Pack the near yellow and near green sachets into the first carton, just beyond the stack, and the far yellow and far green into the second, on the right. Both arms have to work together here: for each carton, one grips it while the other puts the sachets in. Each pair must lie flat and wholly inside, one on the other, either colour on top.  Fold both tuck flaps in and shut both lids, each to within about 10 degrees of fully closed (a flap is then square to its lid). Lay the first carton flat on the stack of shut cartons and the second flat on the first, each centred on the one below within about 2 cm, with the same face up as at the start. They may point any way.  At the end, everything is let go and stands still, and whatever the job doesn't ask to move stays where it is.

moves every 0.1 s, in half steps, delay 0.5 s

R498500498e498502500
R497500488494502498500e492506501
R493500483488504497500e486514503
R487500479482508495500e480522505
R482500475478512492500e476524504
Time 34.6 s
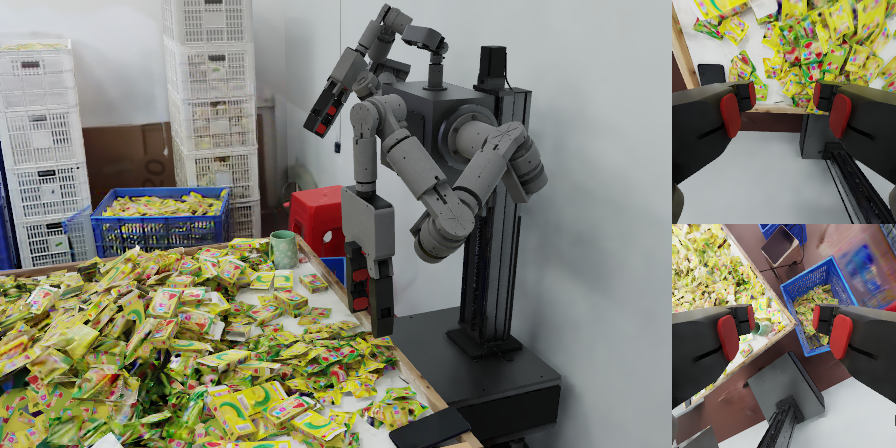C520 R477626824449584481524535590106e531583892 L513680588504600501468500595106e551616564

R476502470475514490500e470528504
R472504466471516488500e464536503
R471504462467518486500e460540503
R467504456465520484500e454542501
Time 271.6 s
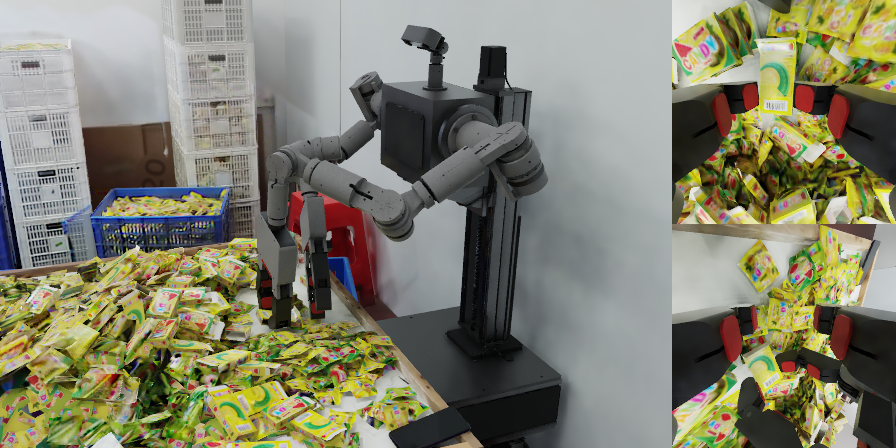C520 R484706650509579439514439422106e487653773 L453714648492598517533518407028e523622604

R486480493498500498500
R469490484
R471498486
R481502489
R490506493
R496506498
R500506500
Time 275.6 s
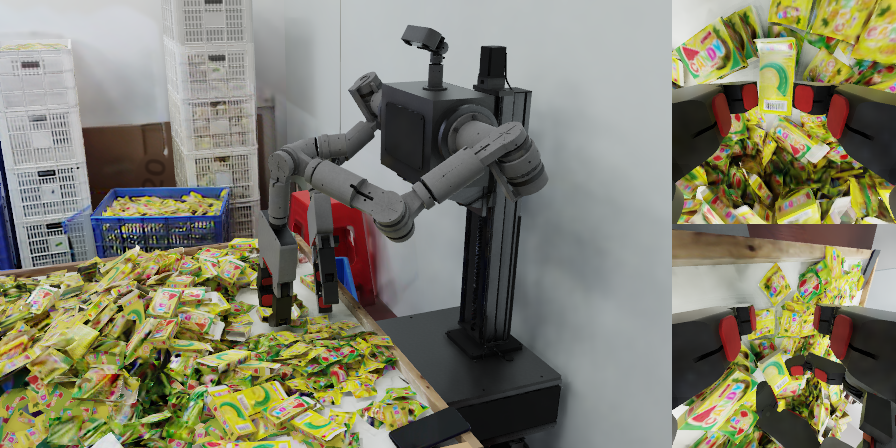C520 R489706658510579440511439422106e487657779 L453713650491598518532519407029e523623604

R471500482495514490500
R483508487496508494500e493502510
R490510493e491500511
R494510500
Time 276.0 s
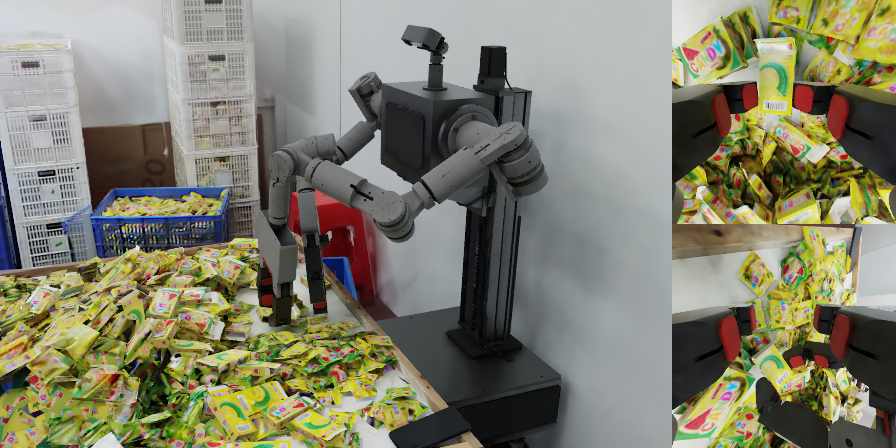C520 R482703653511575435493435424106e487657779 L453713650491598518532519407029e523623604

R498508500
R498510502
R500508502
R498508502
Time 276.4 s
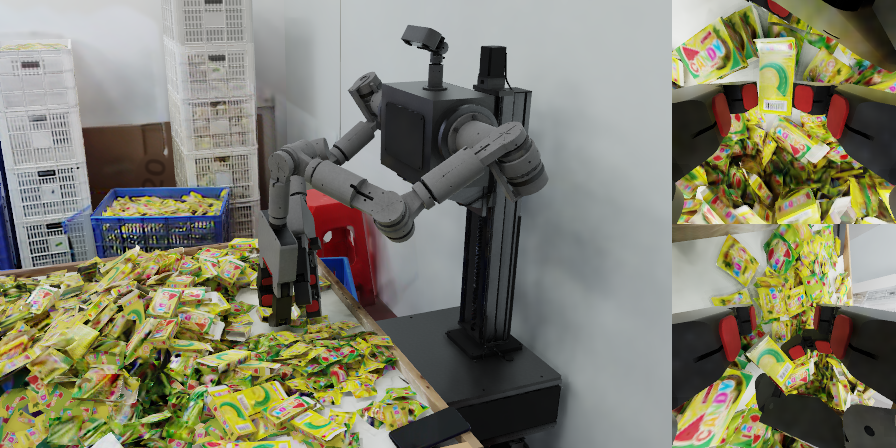C520 R477704650510572431481434428106e487658780 L453713650491598518532520407029e523623604

R504506504
R510500505
R512500507
R511500509
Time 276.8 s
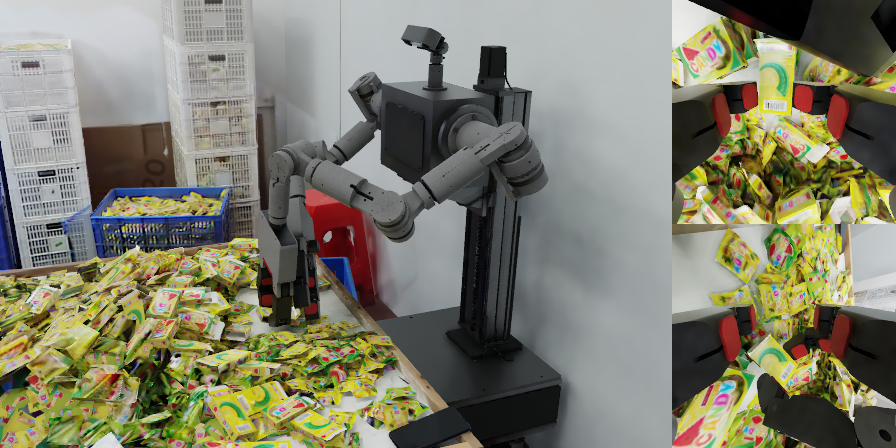C520 R476706650510572431481433428106e487658781 L453713650491598518532520407029e523623604

R511500511
R509500511e495504514
R507500513e495506518
R503500516500502502500
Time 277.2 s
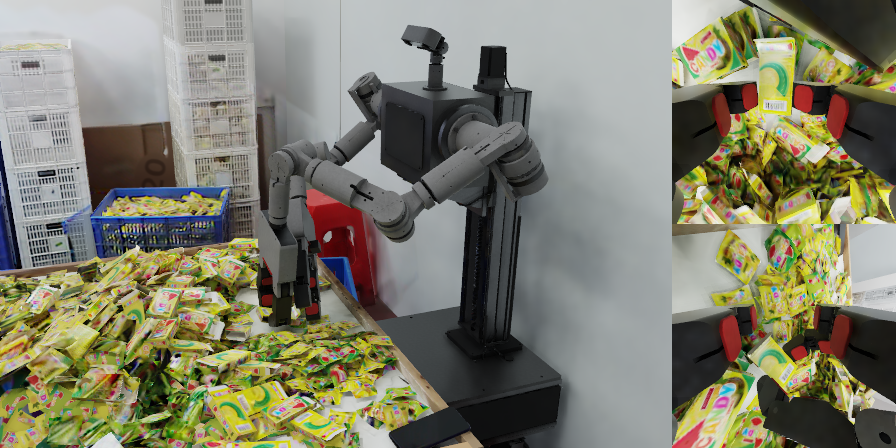C520 R477706650510571430482432429106e488659782 L453713650491598518532519407029e523623604

R503500516500504502500
R505498516
R503500518500504500500
R503500516
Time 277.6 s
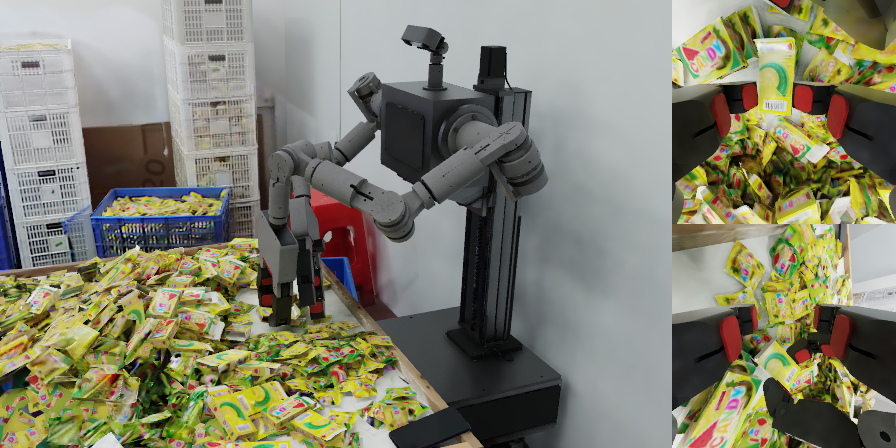C520 R479706652510571430481433429106e488661784 L453713650491598518532519407029e523623604

R503500516500504500500
R503500516
R501500510e495502512
hold
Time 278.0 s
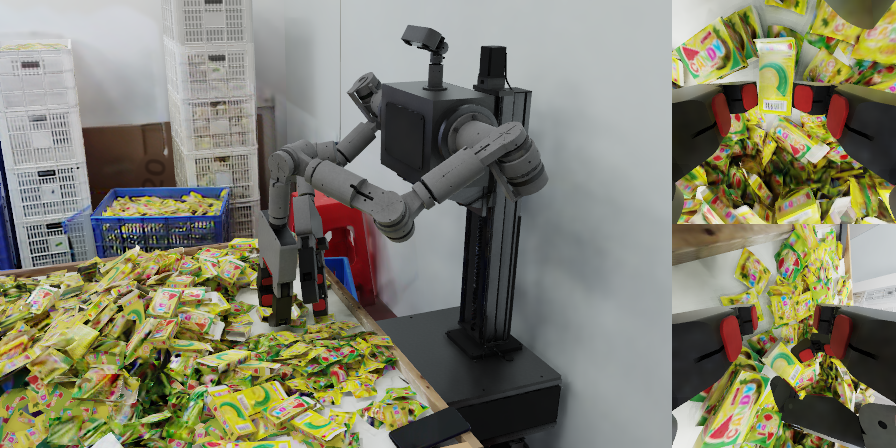C520 R481706656509571430480432429106e489663787 L453713650491598518532519407029e523623604

hold
hold
hold
R500488500 L500500496
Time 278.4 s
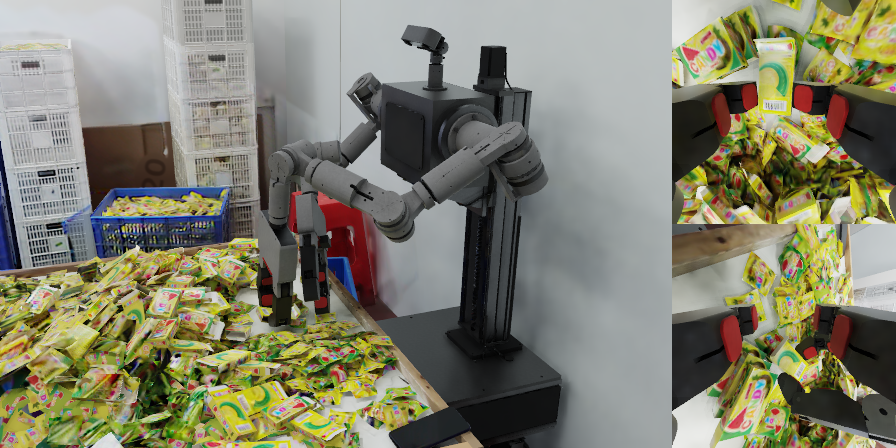C520 R482706659507571430478433429106e491665790 L453713650491598518532519407029e523623604

R500474500 L503502492
R503482482505492508500 L505502490
R507496462509484515500 L505502490
R509498457511482517500 L504502494
R507496454511482517500
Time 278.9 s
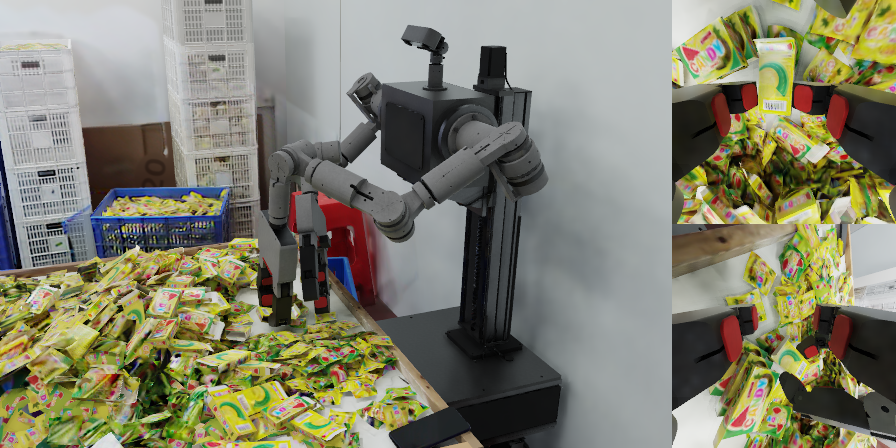C520 R482706659507571430478433429106e490664789 L453713650491598518532519407029e524623604

R507498454509480517500
R509496455509480517500
R506504468507486511500
R504508476506492506500
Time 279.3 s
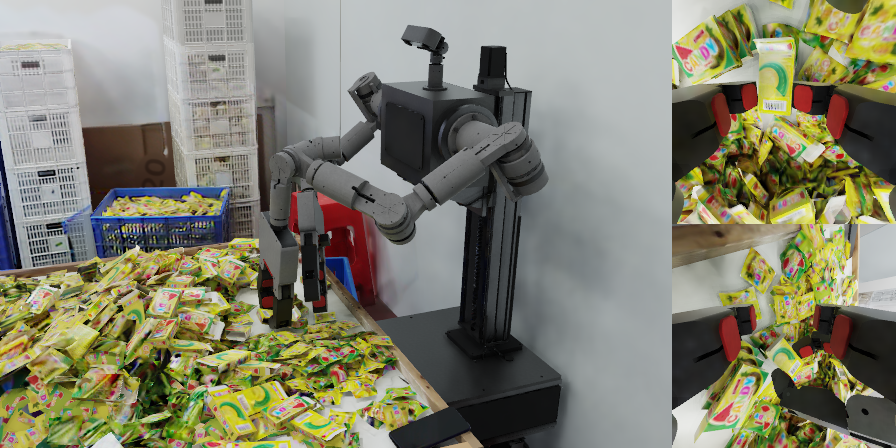C520 R482704656507575435487436424106e486658782 L454714648491598517532519407029e524624603

R501512486
R498514496e514510495
R500512498e516514499
R498512500
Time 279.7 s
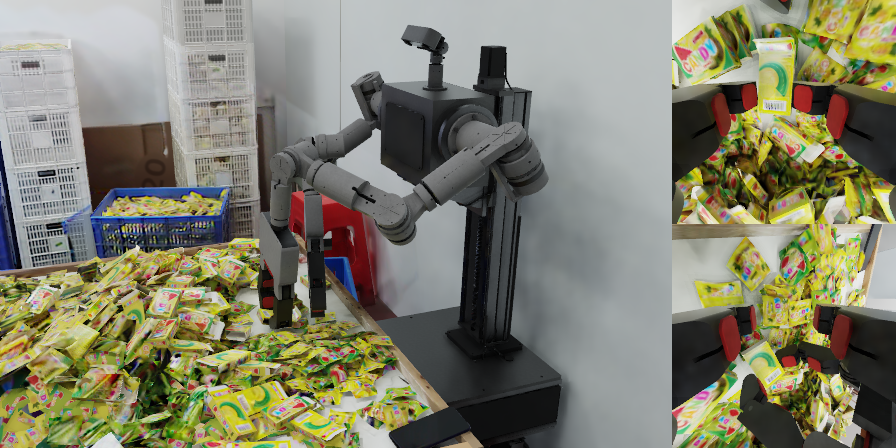C520 R483704646506581441506441419106e484648770 L454714648491598517532519407029e524624603

R496506506
R493500510
R493500512
R491500513
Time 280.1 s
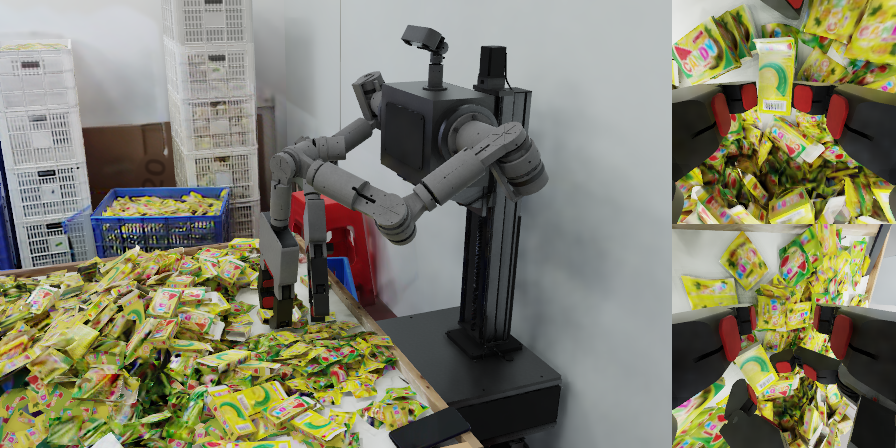C520 R484707644506582443509443418106e485646767 L454714648491598517532519407029e524624603

R491500513
R491500511
R491500511
R493500514e505512508
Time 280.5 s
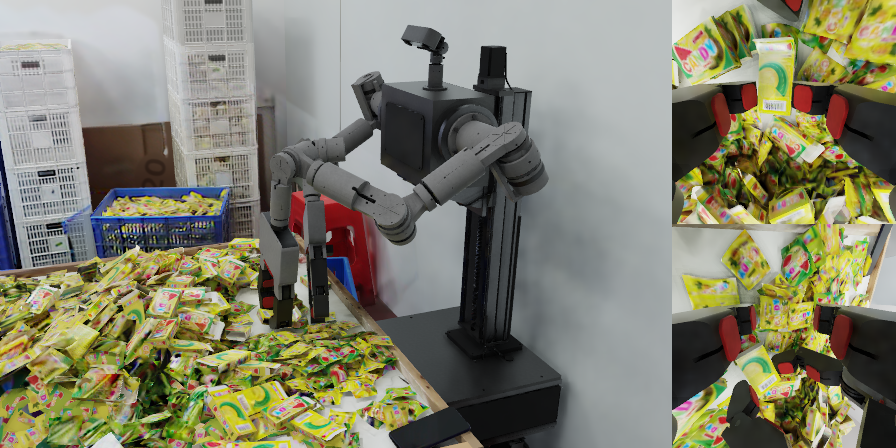C520 R483708645506582443509442419106e486647768 L454714648491598517532519407029e524624603

R493502514e505512508
R493500514
R494492506
R498484498
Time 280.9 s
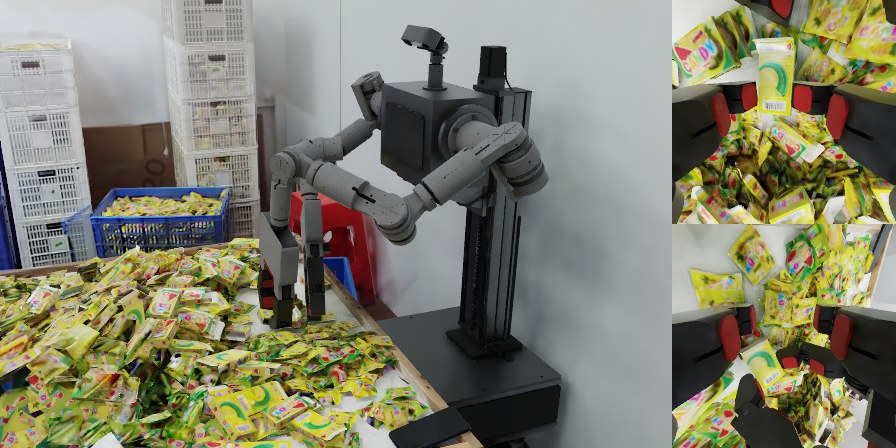C520 R481707648506582443509442419106e485648770 L454714648491598517532519407029e524624603

R500482496
R500482496
R517486515498496500500
R534490536500490500500
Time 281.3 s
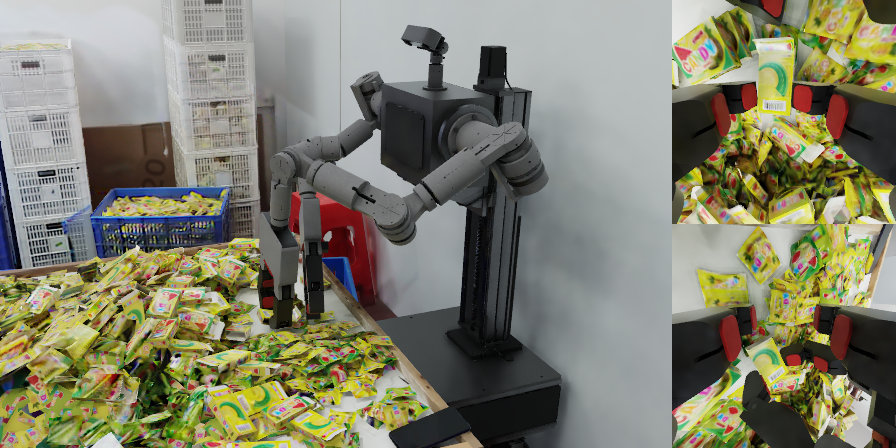C520 R480707650506582443509442419106e485650771 L454714648491598517532519407029e524624603

R541492543500488500500
R537494545500490500500
R539494543500490500500
R539494545500490500500
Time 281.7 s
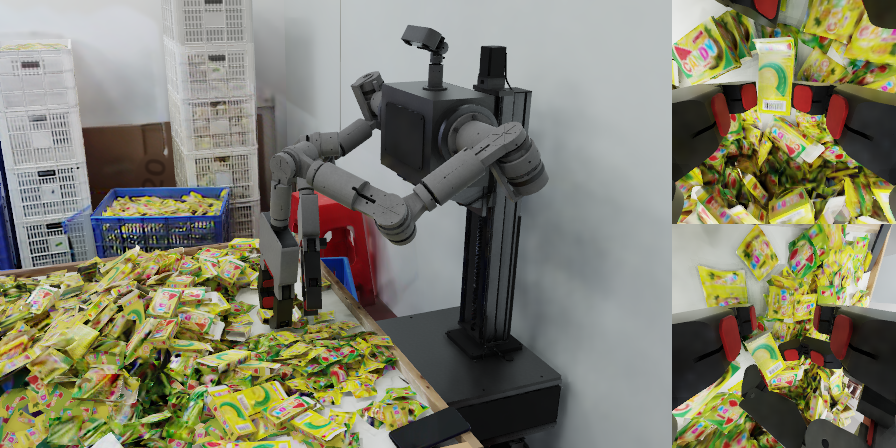C520 R480704651506582442510442419106e484649771 L454714648491598517532519407029e524624603

R531500538500492500500
R526504530500494498500
R520512523
R517516519
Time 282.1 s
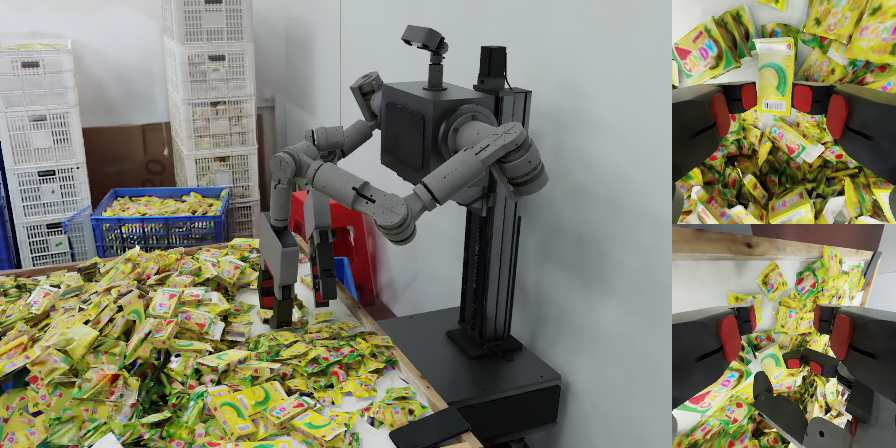C520 R488702659510582443516442420106e484652775 L454714648491598517532519407029e524624603

R509510511
R502504502
hold
hold
